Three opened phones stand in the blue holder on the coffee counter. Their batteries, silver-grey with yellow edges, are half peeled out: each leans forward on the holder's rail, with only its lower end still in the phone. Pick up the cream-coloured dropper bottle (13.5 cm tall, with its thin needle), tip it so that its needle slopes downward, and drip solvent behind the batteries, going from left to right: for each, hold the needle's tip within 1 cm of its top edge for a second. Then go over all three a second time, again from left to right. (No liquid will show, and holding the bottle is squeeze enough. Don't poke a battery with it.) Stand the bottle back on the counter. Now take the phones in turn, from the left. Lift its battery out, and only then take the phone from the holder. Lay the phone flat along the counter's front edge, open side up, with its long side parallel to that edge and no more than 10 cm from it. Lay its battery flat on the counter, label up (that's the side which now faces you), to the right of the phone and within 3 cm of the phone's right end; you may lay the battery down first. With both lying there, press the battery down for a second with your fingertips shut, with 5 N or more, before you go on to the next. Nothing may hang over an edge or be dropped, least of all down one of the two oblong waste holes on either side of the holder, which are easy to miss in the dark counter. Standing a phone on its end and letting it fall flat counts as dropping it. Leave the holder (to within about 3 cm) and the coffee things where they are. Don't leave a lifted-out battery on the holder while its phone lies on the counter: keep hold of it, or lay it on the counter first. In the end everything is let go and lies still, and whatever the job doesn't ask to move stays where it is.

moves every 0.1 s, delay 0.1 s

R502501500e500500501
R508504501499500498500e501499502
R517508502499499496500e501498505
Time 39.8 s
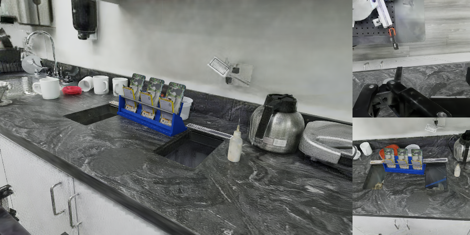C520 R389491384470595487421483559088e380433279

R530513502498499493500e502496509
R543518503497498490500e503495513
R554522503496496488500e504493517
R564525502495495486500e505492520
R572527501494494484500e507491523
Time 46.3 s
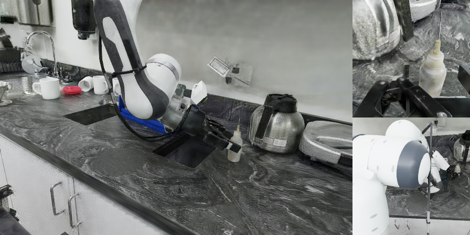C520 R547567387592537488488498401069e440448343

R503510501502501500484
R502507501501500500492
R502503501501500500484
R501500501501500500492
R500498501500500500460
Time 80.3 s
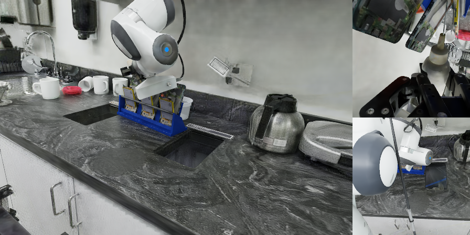C520 R460533461464530588414526456028e420436339

hold
hold
hold
hold
hold
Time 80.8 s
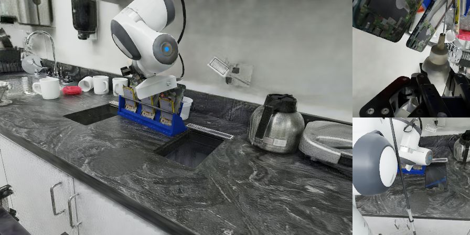C520 R460532461464530588414526456028e420436339

hold
R497490495
R494479490
R506480482
R520485474
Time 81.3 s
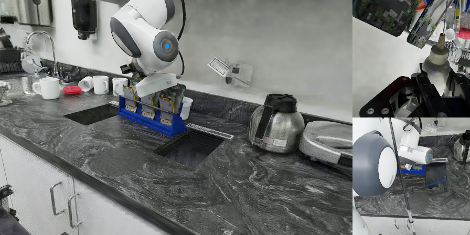C520 R460530461463530588415527455028e419435338

R532494469
R528499473
R528501474
R525501477
R524501480
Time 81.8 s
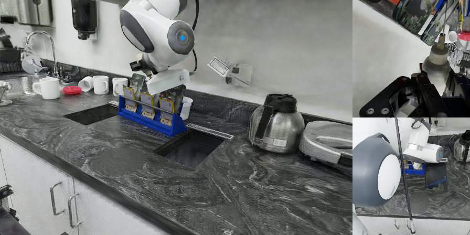C520 R471527451465532588414528456028e420434333

R522501483
R520501488
R514502494
R509507498
R505512501
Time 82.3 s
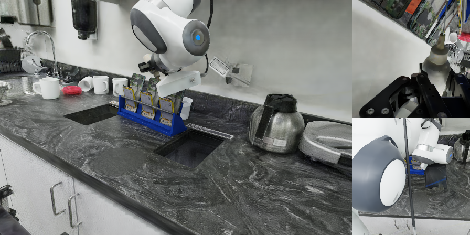C520 R478526445466532588414528457028e422434332

R503514502
R503515502
R504512502
R505511502
R505511502
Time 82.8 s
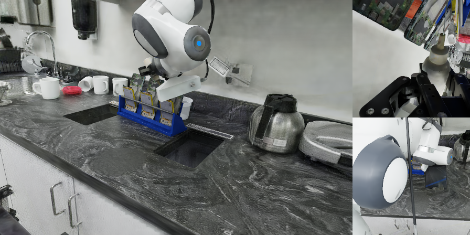C520 R478529444465532588414526456028e423435333

R505511502
R504509503
R504506503
R504504503
R504503503
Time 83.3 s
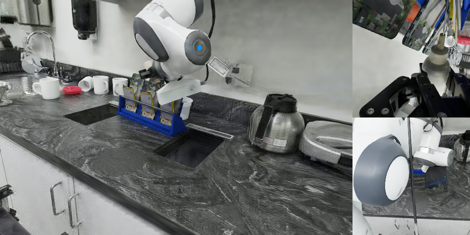C520 R478532444465533588414525456028e424435334

R504503503
R504503503
R504503502
R503501502
R502499502
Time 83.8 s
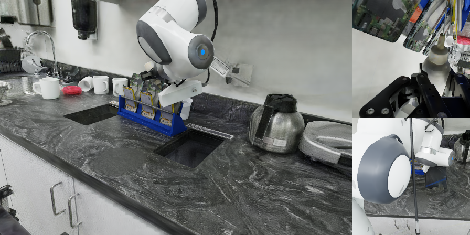C520 R479533444463531588415526455028e425436335

R501498502
R500498501
hold
hold
hold
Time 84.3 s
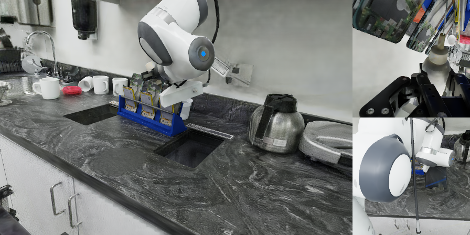C520 R480532445464530588414526456028e426437336

hold
hold
hold
hold
hold
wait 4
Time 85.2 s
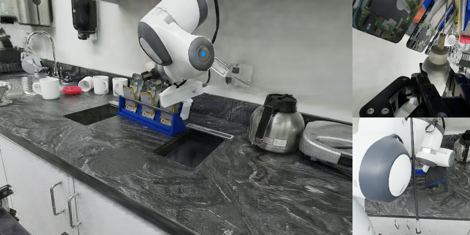C520 R480532445464530588414526456028e426437336

hold
hold
hold
hold
hold
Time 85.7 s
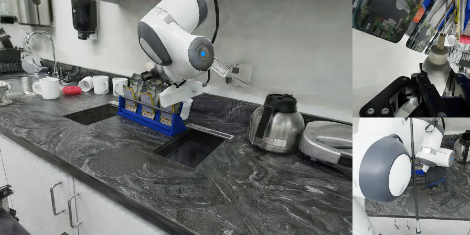C520 R480532445464530588414526456028e426436335

R498482486498500497490
R496465474496500495490
R505470467491499489490
R512480465486499484490
R519495468483499481490
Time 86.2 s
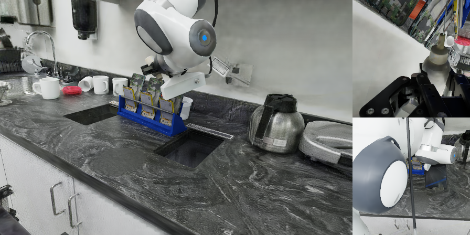C520 R481526440466535587417531454028e422434331

R522507472482499480490
R524514475481499479490
R526516477481499479490
R527515478481499479490
R528513478481499479490
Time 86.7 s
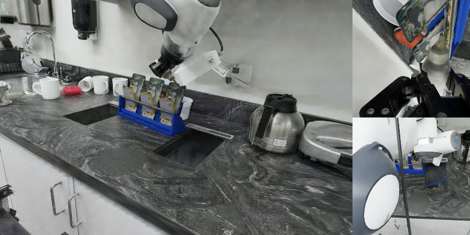C520 R490529430478560576427542446028e417430325

R529511479481499478490
R529510479482499478490
R529510480482499478490
R528511480482499478490
R528511480482500478490
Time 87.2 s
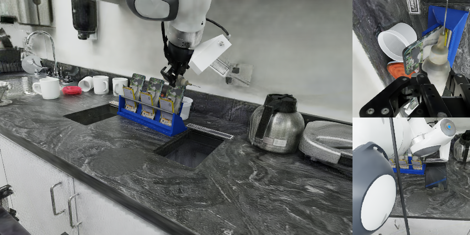C520 R501534422496580560441547434028e415430324

R527511480483500478490
R527511481483499478490
R528512481483499478490
R529512482483499478490
R530513483484500478490
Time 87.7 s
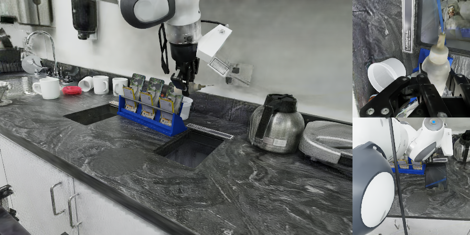C520 R511539413520589540456545422028e415430325

R531515483484500477490
R531516484484500477490
R530516486485499479490
R523513492490500484490
R525512492490500484490
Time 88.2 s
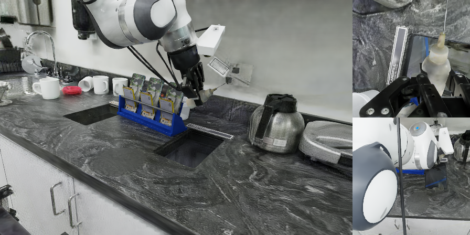C520 R520543405543588521469537412028e417431327

R528513491488499481490
R533513490486499478490
R537513490485499477490
R540513491484499476490
R542512491483499475490
